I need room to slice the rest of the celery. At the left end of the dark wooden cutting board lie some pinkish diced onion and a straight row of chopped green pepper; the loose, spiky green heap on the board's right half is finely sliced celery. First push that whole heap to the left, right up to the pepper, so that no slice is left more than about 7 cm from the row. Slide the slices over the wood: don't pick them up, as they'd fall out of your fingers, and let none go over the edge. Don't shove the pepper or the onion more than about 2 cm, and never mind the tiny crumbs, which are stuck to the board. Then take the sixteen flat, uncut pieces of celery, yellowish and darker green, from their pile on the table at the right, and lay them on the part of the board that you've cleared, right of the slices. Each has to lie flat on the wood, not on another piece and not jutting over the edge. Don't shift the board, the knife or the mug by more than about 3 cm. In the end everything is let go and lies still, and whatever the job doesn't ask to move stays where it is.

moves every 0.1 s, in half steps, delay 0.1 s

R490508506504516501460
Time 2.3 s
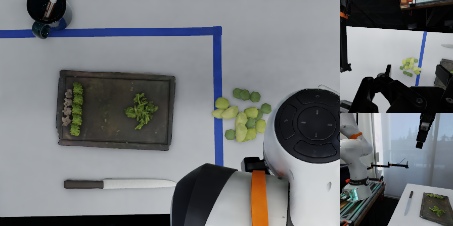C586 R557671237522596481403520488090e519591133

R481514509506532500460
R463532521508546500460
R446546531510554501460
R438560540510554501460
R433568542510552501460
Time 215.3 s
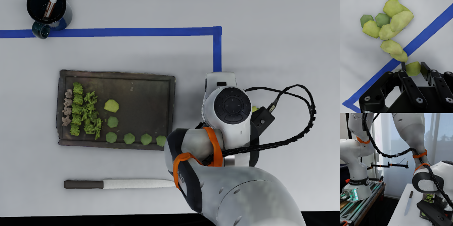C586 R534772267501600500430500429037e531617195

R410482497499532502490
R412482498500532500490
R409484499500532500490
R409486499498530499490
R411486501498530501490
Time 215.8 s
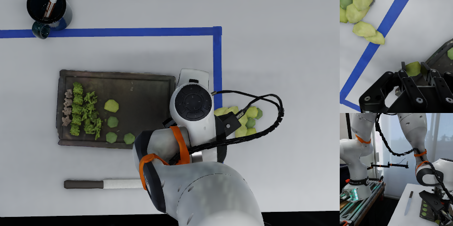C586 R516772268500600500418500443037e521617197

R410488505498530501490
R411492508498532501490
R413494508498532499490
R411502508496534499490
R413506508496534501490
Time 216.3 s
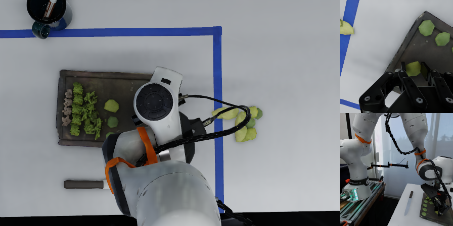C586 R498771270500600502409501459037e512617197

R428510506494530500490
R442512508494530500490
R455514507494530500490
R464514505494530500490
R475510502494522500490
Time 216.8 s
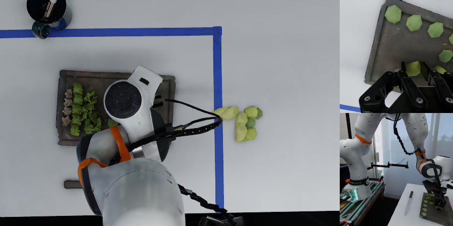C586 R485772271500600502403501476037e504619198

R479512501494524500490
R482512499494526500490
R482514499494528500490
R484516498494520500490
R486518496494512500490
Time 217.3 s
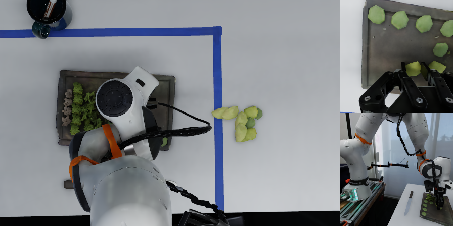C586 R481774272500600502400500491037e500621199

R490516497494506500490
R495516497494504500490
R496512499496504501490
R497510497496504501490
R496508499
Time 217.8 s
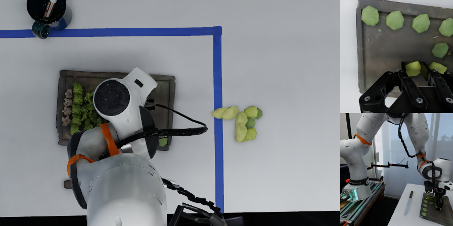C586 R480776272500600502400501493037e499622200

R494504498
R494504498
R494502498
R496502499
R497502497
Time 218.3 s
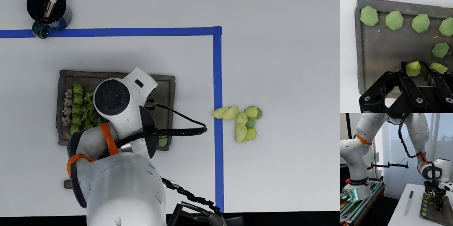C586 R480777272500600501400500495037e499623201

hold
hold
hold
hold
hold
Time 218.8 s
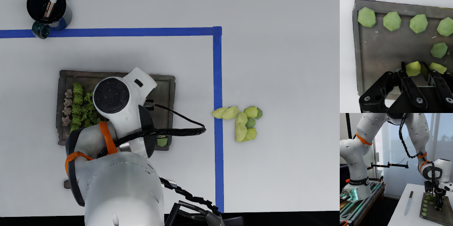C586 R479777272500600500400500496037e498623201

hold
hold
hold
R500498500500500500514
R500498500500500500506
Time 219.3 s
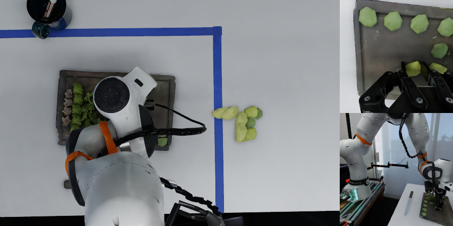C586 R480777272500600500400500495037e498623201

R500498500500500500506
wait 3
R500488500
R500478500
R511462499500516500500
R521446497500532500500
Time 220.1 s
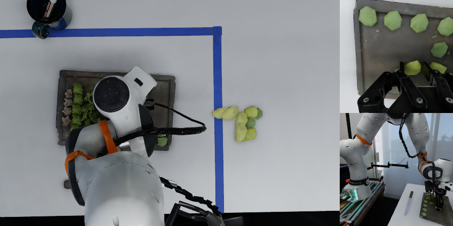C586 R480777272500600500400500495042e498623201

R541446494500546500511
R557454488500552500511
R575468480500556500508
R587480475500558500500
R594488473500558500500
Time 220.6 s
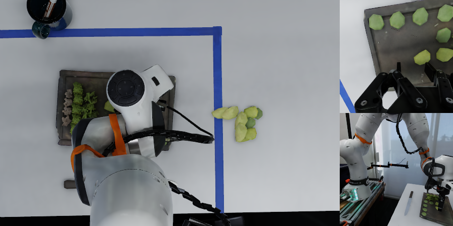C586 R488770274500600500402500522054e500619198

R597490476500558500500
R597490478500558500500
R596488480502558501500
R594488481502558501500
R594488481502558501500
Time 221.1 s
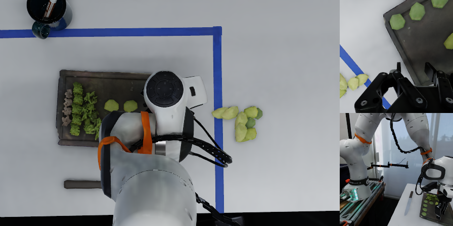C586 R507770272500600499416501553054e504618198

R594490481502558501500
R594490481502558501500
R592490481502558501500
R592490481502558501500
R589492482502558501500
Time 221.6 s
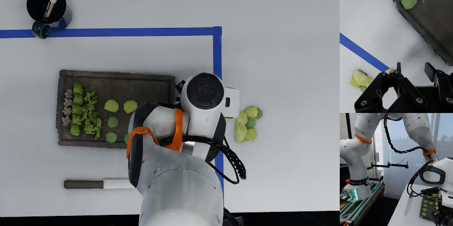C586 R525770272501600499439501579054e509617198

R583494482501556502500
R562496483499544502500
R554496485499540502500
R544498489499538502500
R539498492499536502500
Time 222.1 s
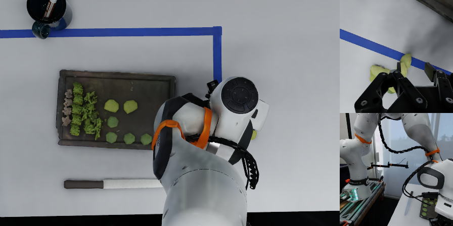C586 R540769270500600500463500593054e513617198

R531498494500528500500
R528500497500528500500
R524500496500530500500
R523502498500530500500
R525502498500530500500
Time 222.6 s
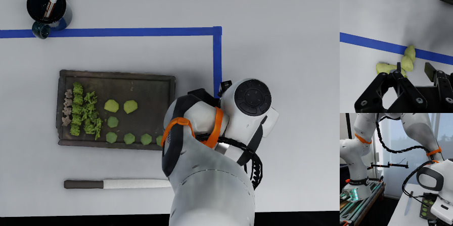C586 R545768269500600500481500598054e514617198

R519504497500524500500
R519506497500532500500
R519506497498544499500
R517506498498536499500
R513506499498524499500
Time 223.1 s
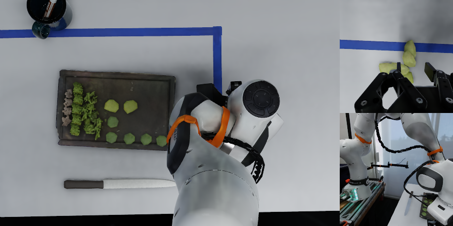C586 R548768269500600500497500600054e514617198

R506508500498514499500
R504508499498508499500
R504508499498506499500
R504508499499506498500
R504508499
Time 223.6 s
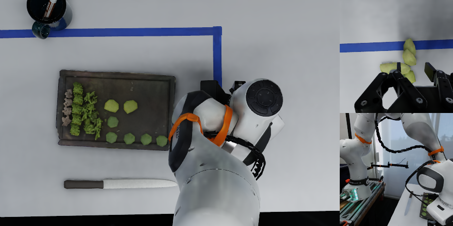C586 R549768269499600500503500600054e514618198

R504506501
hold
hold
hold
hold
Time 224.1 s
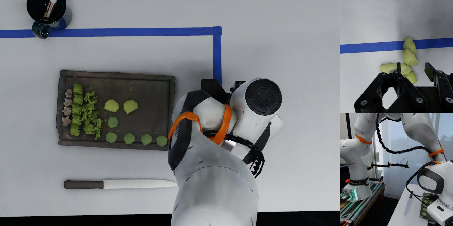C586 R549769269500600499505501600054e514619199

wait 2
R499516498
R497530497
R496532499
R493538502
R492538506
R492536508
R494530509
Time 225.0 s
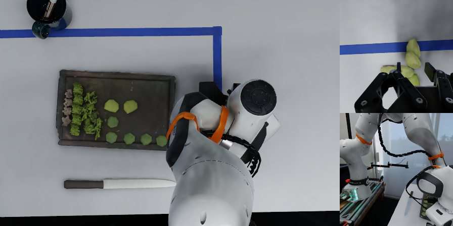C586 R549774268501600498504502600054e514621202

R496528509505502503500
R496524509505502503500
R498524508505502505500
R498522508505500505500
R498520508505500503500
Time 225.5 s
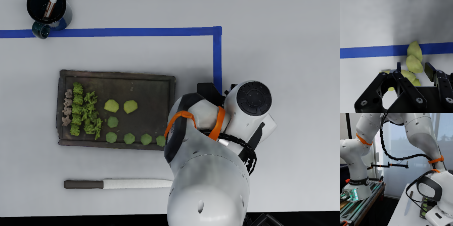C586 R548778268502600498505502600054e513624204

R498516508505500503500
R496514507505500503500
R496510507505500505500
R496506507505500505500
R498504508505498505500
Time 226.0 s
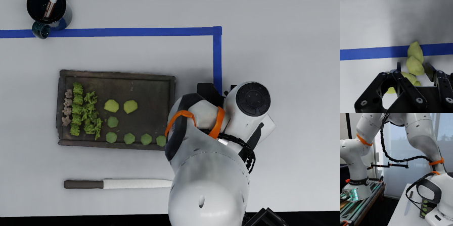C586 R549780268502600498506502600054e514626205

R498504508505498503500
R496504507503498503500
R497504505
R499502504
R499502502
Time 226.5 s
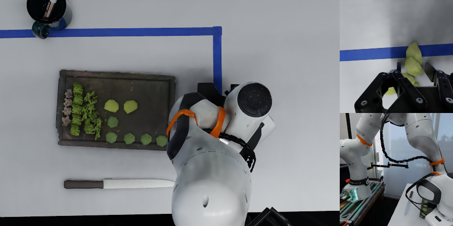C586 R548781268500600499505501600054e515626205

hold
hold
hold
R500504500
R500508500500500500460
R500512500500500500460
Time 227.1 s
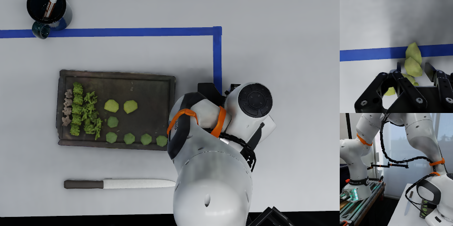C586 R548781269500600500505500600052e515626205

R500514500500500500460
R499512496500500500460
R499512496500500500464
R499512496500500500464
R499512496500500500464
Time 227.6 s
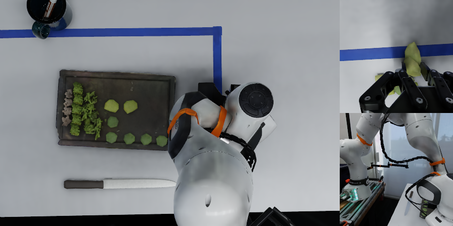C586 R548781269500600500505500600036e515626205

R499510496
R499508496
R499506496
R500500500
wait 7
R500490500
R500480500
R500462500
R501446498
R500434494
R499428487
R482438483494484500490
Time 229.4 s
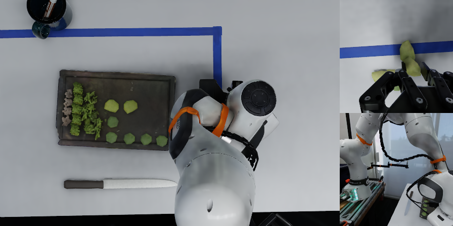C586 R549777272500600502505498600036e515624204

R466450481494468498490
R438466484494454498490
R419476487494448498490
R403482491494448500490
R398482494494452500490
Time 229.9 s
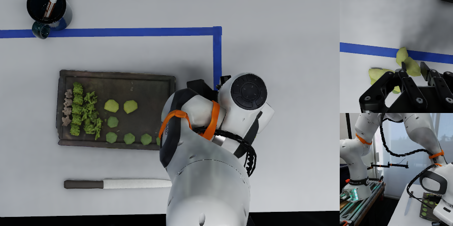C586 R542772274500600502483498599036e513621201

R411482493496458499490
R414482496496460499490
R414482498496458499490
R424482499496462499490
R420482504498462499490
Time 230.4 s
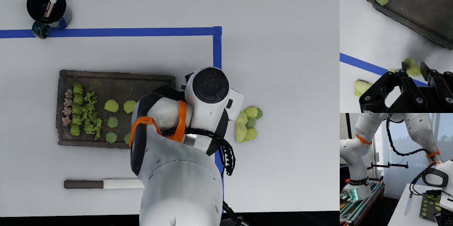C586 R524772276499600501458499591036e508620200

R417482507499460498490
R424482507497462497490
R419484508497460497490
R417488509497460497490
R426490507495462497490
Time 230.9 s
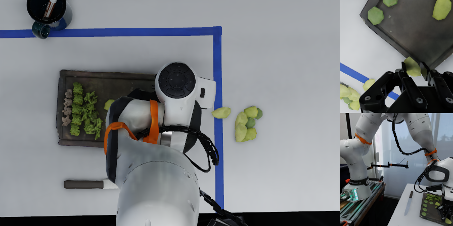C586 R508771279499600502438498578036e504620200

R423494509495462497490
R421500510495460497490
R429504510495462497490
R425508511495460495490
R422510513495458495490
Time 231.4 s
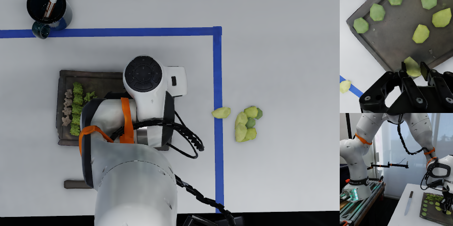C586 R492770282498600502422497562036e500622200

R429508512495462495490
R426510514495458495490
R432512513495458495490
R446512511497462495490
R454514509498462493490
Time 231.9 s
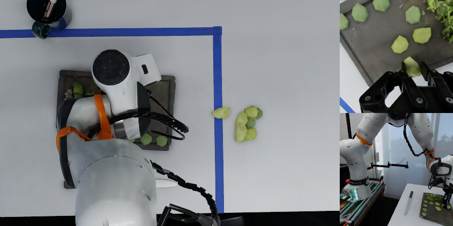C586 R477771285497600501409497541036e496625202

R463514507498462493490
R469514506496462493490
R476514504496460493490
R482514504496458493490
R487514501497462495490
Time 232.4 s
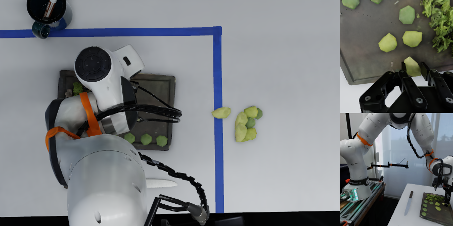C586 R469773287498600501402498519036e494629203

R494516498497474495490
R499518498497484495490
R502516499497490495490
R502516499497494495490
R504512499497496495490
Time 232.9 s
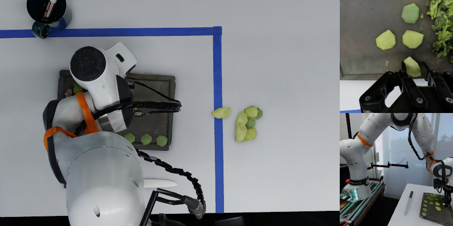C586 R467776287498600501400498507035e493631205

R504510499497496495490
R504506499497496495490
R505504497497496495490
R505502497
R505502495
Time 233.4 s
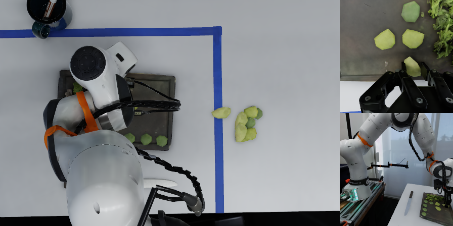C586 R467777288498600501400498506035e493632205

R505502495
R503500497
hold
hold
hold
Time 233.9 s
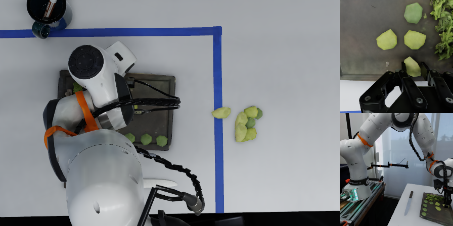C586 R467777287500600499400500504035e493632205

hold
hold
R502500501500502500514
R502500501500502500506
R502500501500502500506
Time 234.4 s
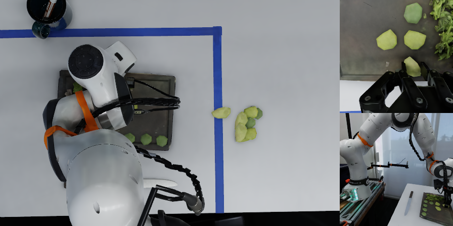C586 R467777287500600499400500505038e493632205

R502498501
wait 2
R502488501
R502478501
R516462496500510500500
R529446491500520500500
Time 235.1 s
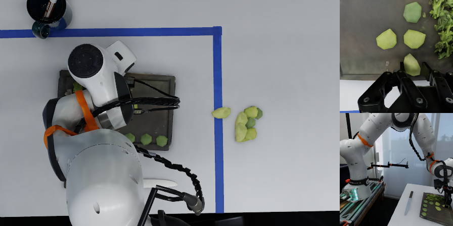C586 R467776288500600499400500506041e493632205

R557446480500528500509
R577452468499532502509
R566464461499526502506
R571474457499526504500
R574480455501526504500
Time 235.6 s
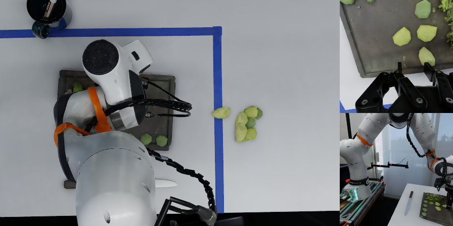C586 R478771288502600499402502521050e496627203

R573484457501524504500
R581484457503526505500
R585484458503526505500
R581484459505526503500
R583482460505526503500
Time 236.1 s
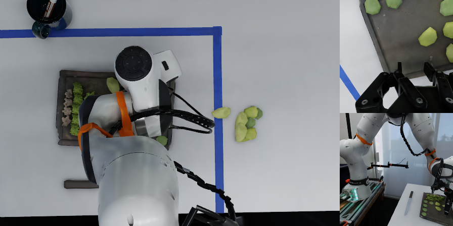C586 R494771283502600498406503535050e501624202

R583482460505528503500
R577482460505526505500
R580482461505526505500
R582482462503526503500
R580482463503526503500
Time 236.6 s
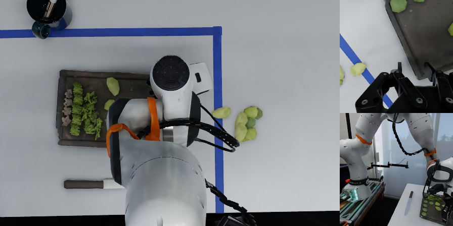C586 R511771279502600498413502550050e507621201

R580482463505526503500
R580482463505526503500
R578484464505526503500
R573484465505526503500
R564484469505526503500
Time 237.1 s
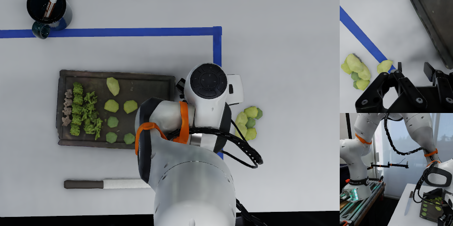C586 R528771274501600497422503563050e513619200

R553484472506524502500
R537482477506518502500
R528484480506518502500
R522484481505518503500
R519484482505518503500
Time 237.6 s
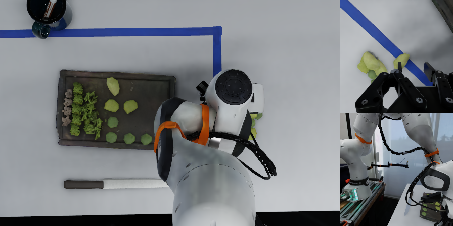C586 R538771272501600497430503572050e517619199

R519484482506516502500
R517484482506516502500
R510484484506512502500
R508484486506516502500
R510484486506522502500
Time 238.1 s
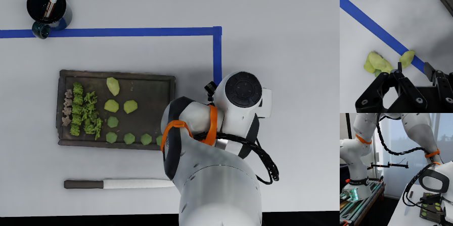C586 R542771271501600497436503577050e518619199

R510484484506524502500
R508484486506518502500
R502486486506510502500
R497486487506506502500
R495486488506504502500
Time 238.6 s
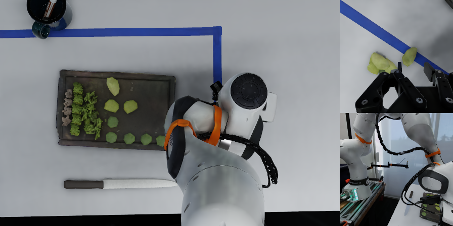C586 R544771270501600498444502583050e518619199

R495484488506504502500
R495484488506504502500
R494486490
R494488492
R495492495
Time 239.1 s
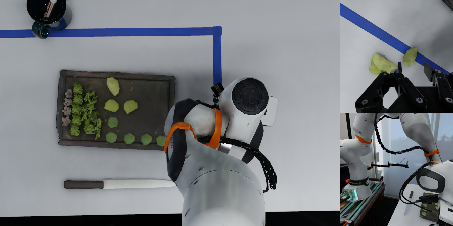C586 R544769269500600500446501584050e518617198

R496498499
hold
R501504502
R503504503
R503504503
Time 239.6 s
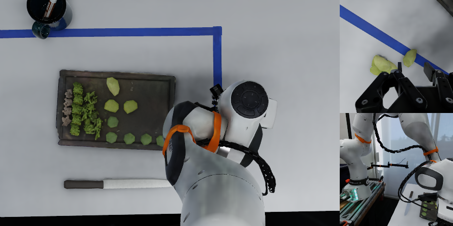C586 R543768269500600500446500584050e518616197

R503504503
R503504503
R503504503
R503504503
R503504503
R501504502
R501504502
R501504504
R501504504
R501502504
R501502504
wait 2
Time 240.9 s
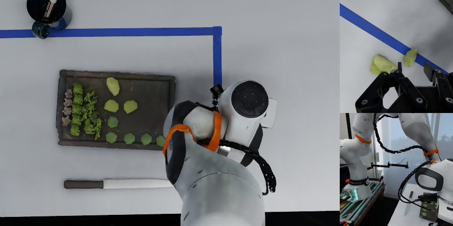C586 R543769269500600500445500584050e518617197

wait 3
R498516499
R498532499
R498532499
R496538501
R493536502
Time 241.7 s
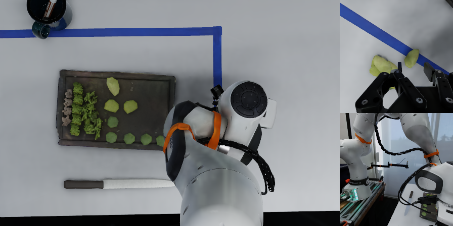C586 R544772268501600500446501584050e518618199

R491534504
R492528506
R492524506
R495520505
R495520505
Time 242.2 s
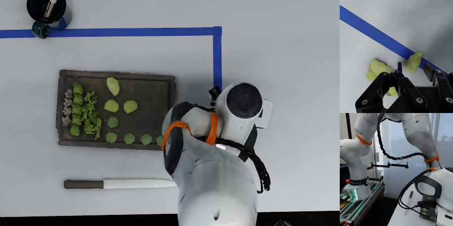C586 R544777268502600499445501584050e517622202

R495518505
R495518505
R495514503
R495510503
R495506503
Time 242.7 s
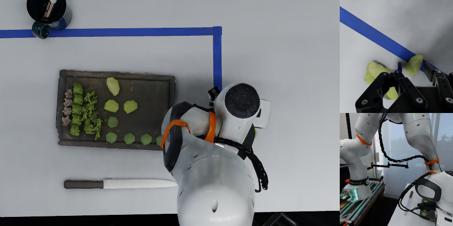C586 R544780268502600499445502584050e517624204

R495502503
R495502503
R495500503
hold
hold
